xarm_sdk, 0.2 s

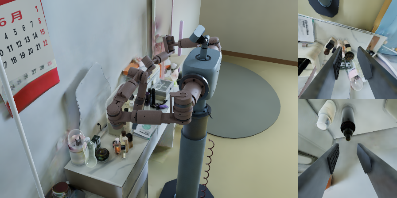R 565 -213 160, 60 -16 -78, 26 97 0, 37. L 309 286 254, 13 20 -97, -24 96 17, 31. Camera -254 1454 1335, 31 -77 -56, -93 -37 0
right.set_servo_cartesian([565.0, -212.8, 159.6, -179.7, 38.3, 165.3])
right.set_gripper_position(388)
left.set_servo_cartesian([309.2, 286.5, 254.5, 170.2, 9.7, -167.7])
left.set_gripper_position(323)

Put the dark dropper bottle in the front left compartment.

right.set_servo_cartesian([565.6, -212.7, 154.6, -179.7, 38.4, 165.2])
right.set_gripper_position(383)
left.set_servo_cartesian([309.4, 286.6, 254.6, 170.2, 9.7, -167.7])
left.set_gripper_position(305)
